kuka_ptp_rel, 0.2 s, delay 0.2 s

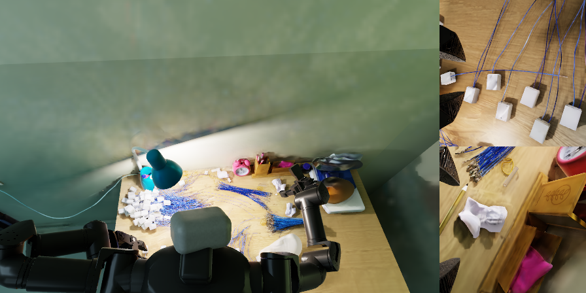R joints -20 -44 9 -85 3 48 53, 528 -441 64, 45 21 -87, 56 -82 10, 92. L joints -9 110 -48 -153 -127 -35 9, 147 257 117, 0 -32 -95, 95 31 -10, 41. Camera -106 -42 1388, 56 -1 -83, 1 -100 3

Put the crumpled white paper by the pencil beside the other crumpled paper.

R: PTP_REL {A1 0.93, A2 2.22, A3 -2.53, A4 -1.07, A5 -0.74, A6 2.71, A7 -2.53}
R: GRIP(92.2)
L: GRIP(41.3)
